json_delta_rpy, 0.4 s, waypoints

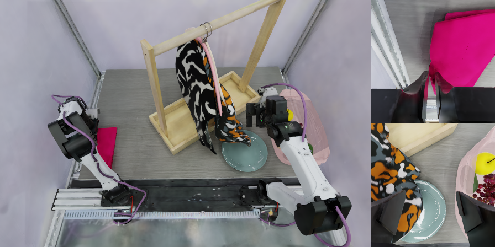R 295 -287 199, 78 -4 -62, 4 -99 12, 86. L 269 491 31, 0 -1 -100, 7 -100 0, 9. Camera -168 19 947, 50 1 -87, 0 -100 -2

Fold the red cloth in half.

{"right": {"position": {"x": 0.1, "y": 0.0, "z": 0.2}}, "left": {"position": {"x": -0.2, "y": -0.5, "z": 0.1}, "rotation": {"roll": 0.2, "pitch": 0.1, "yaw": 0.0}, "grip": 0.10}}
